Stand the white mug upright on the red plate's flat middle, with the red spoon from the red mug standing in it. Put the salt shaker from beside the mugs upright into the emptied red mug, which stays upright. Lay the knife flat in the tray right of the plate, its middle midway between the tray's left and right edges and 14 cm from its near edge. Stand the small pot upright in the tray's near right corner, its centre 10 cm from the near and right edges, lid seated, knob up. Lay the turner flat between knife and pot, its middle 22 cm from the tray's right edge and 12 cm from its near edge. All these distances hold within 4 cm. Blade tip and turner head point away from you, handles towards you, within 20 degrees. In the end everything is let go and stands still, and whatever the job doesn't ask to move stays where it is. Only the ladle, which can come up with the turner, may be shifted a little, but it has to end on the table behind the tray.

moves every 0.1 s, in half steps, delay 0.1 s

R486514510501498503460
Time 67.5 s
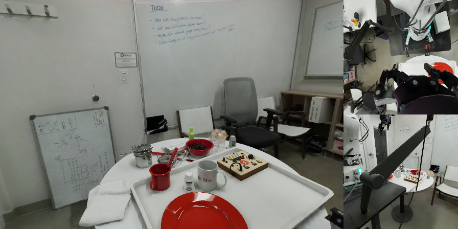C514 R612491341531594483410523463084e637413244

R471526519503494503460
R450544530504492506460
R437556538504490508464
R427562541504490508473
R424564542504490508481
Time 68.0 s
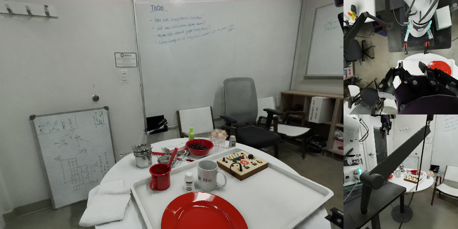C514 R607496345529595486411521459050e637411247

R424566544504490508490
R424566544503490510500
R439552532502494507500
R439550532502494507500
R435550535502494507500
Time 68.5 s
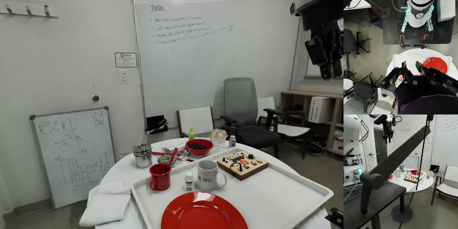C514 R595507353526596490414518452036e633406258

R427554541503492510500
R436544534502494507500
R435546535501494509500
R431548540501492509500
R423554546501492509500
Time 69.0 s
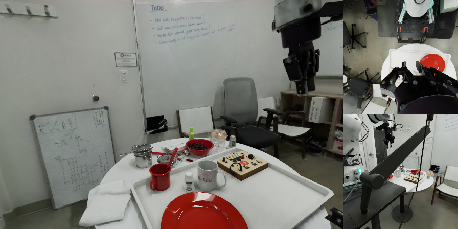C514 R586517359522597494416515447036e628404269

R435544537499492508500
R432548539499492508500
R431550542501490509500
R423554546500488511500
R435546537499490508500
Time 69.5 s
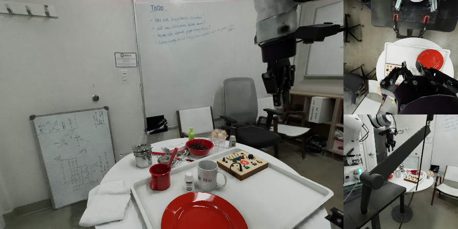C514 R575526365518598497419513443036e622402280

R434548539499490508500
R431550542498488510500
R425556546500486511500
R437546538498490510500
R434550539498490510500
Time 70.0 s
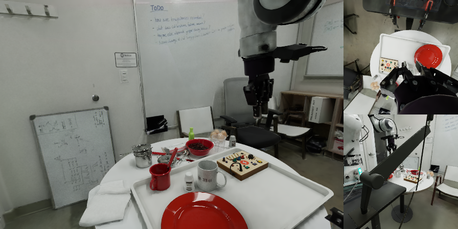C514 R565535372513599499422510438036e615403293

R431552542498488510500
R423558546498486510500
R434548539498488510500
R432554539498490510500
R431558540498490510500
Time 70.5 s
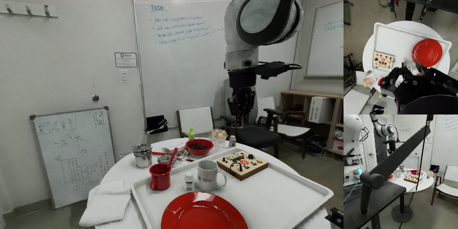C514 R555544378509600500426506433036e608407304

R426564545498488510500
R437554536497490507500
R437560538497490507500
R438564541499492508500
R433570543499490508500
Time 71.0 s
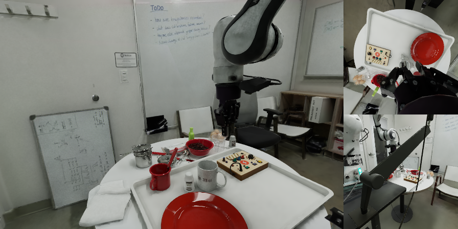C514 R545553384505600500430503429036e601413315

R444560536500492506500
R444566536500492506500
R445570537500494504500
R447570538500494504500
R452568536501494503500
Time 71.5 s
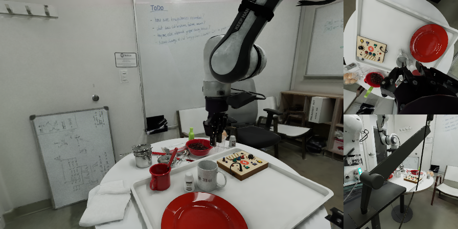C514 R536565389501600500432500427036e594421325

R459560534501494503500
R467552530
R475542527
R480534525
R483526522
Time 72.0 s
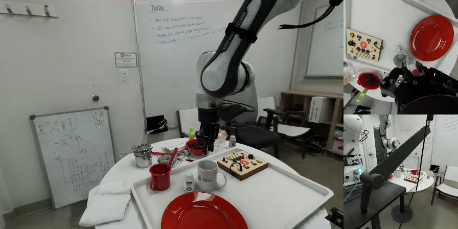C514 R531574392500600499433499426036e589429332

R484522520
R487522518
R487522518
R489522517
R492516516
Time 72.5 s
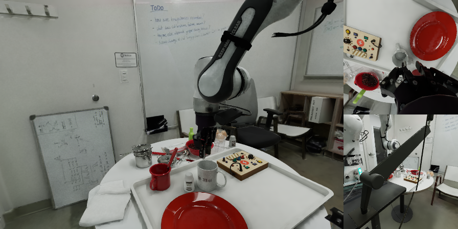C514 R528578393499600498433498426036e588432334

R496512516
R499506515
R500504513
R500504513
R500504513
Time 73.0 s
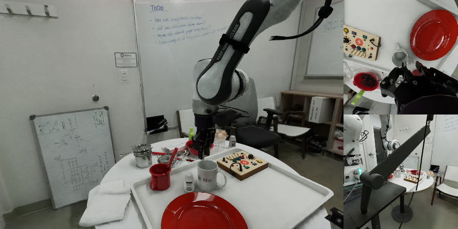C514 R528579394499600498433498426036e587433335

R498504510
R500504506
hold
hold
hold
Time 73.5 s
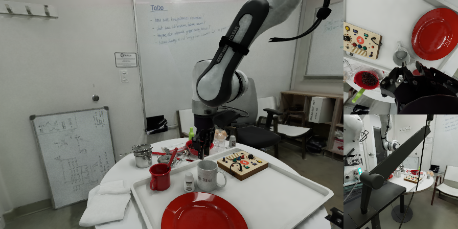C514 R528580395500600500434500425036e586434336

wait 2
R497524497
R496550494
R494570493
R493578495
R493572497
R493560502
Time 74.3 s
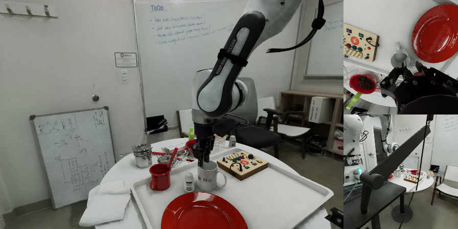C514 R528588394500600500434500425036e584439338

R494546504
R494534504
R496526505
R497522503
R497520503
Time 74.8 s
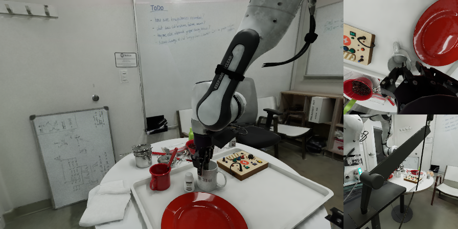C514 R527596394500600500434500425036e581445340

R497520501
R497520501
R499516502
R499510502
R499506502
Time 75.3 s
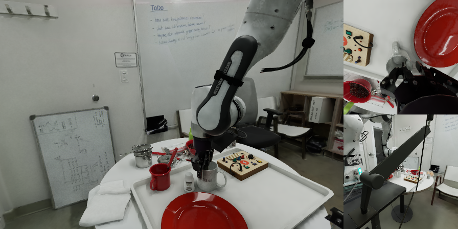C514 R527600394500600500434500425036e580447341

hold
hold
hold
hold
hold
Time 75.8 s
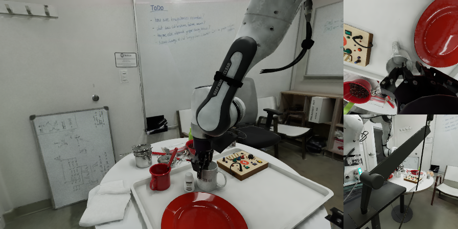C514 R527600394500600500434500425036e580448342

R500500500500500500464
R500500500500500500464
R500500500500500500467
R500500500500500500475
R500500500500500500484
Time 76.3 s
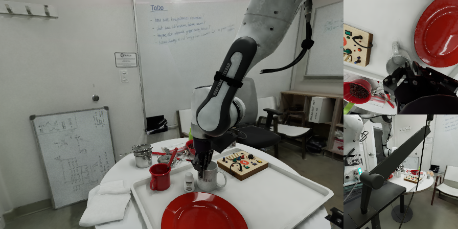C514 R527600394500600500434500425011e580448342

R500500500500500500493
R501502496498500499494
R501502496498500499494
R501502496
R501502496
R501502496
R501502496
R501476496
R501452496
R501408496
R501366496
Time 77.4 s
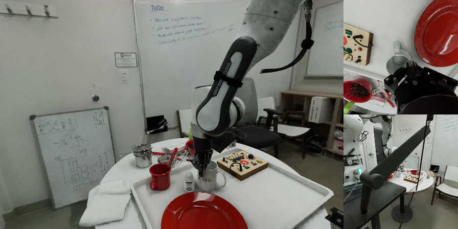C514 R526599395500600500434500425006e580447341

R504344495
R508338490
R515374484
R516416480
R517450478
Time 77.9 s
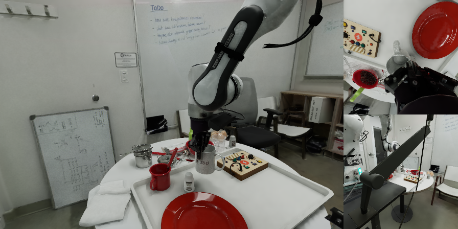C514 R525581397501600502435502424006e584437336

R512468479
R509472482
R505470487
R505468491
R504472495
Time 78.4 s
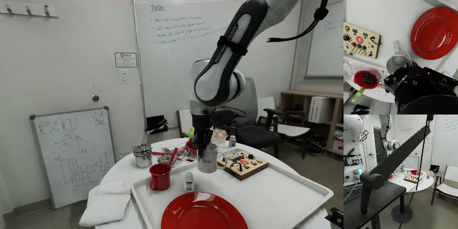C514 R526579395500600500434500425006e586434335

R504482495
R503492497
hold
R500508500
R497508503
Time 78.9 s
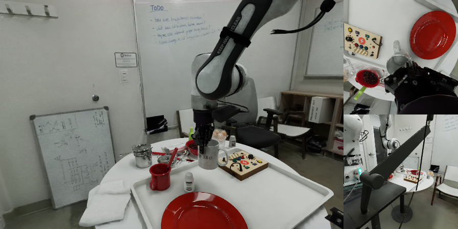C514 R527575394500600500434500425006e588431333

R496506505
R495506507
R495506507
R495506507
R495506507
R495506507
R491506484502492501494
R489504462502486501494
R485502432502476501494
R484500411502470501494
